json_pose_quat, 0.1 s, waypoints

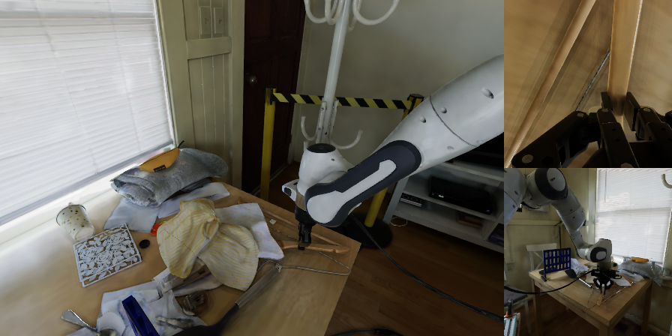R 570 235 28, 1 1 -100, -77 64 0, 19. Camera 189 689 660, 70 -47 -53, -54 -84 3
{"arm": {"position": [0.570, 0.235, 0.028], "rotation": [0.005, -0.424, 0.906, 0.001], "gripper": 0.019}}

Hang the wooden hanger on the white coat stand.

{"arm": {"position": [0.562, 0.212, 0.043], "rotation": [0.000, -0.424, 0.905, 0.003], "gripper": 0.000}}
